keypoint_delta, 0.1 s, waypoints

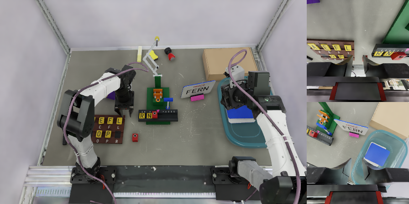R 277 759 436, -30 70 64, 90 0 43, 39. L -164 895 443, 0 100 -2, 100 0 3, 35. Camera 959, -3 87 49, 100 4 0

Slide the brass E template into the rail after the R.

R499499501497502497505501502 L418510497500499504508501508
